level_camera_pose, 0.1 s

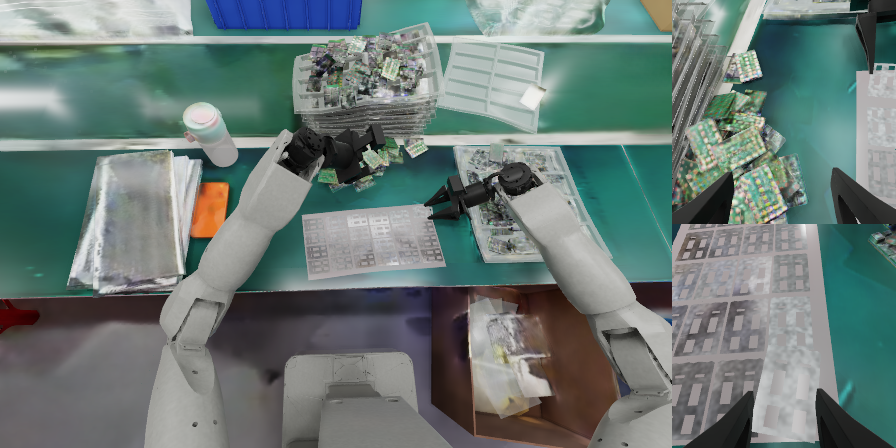R 279 682 299, -80 58 -14, -11 8 99, 37. L 90 559 376, 69 65 32, 25 20 -95, 59. Camera 715, 2 94 35, 100 -2 0
R570670325420558486489508599037 L522640344569565532525520405059

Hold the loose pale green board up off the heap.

R570664326419558487489507599030 L530641348568565533530516406059
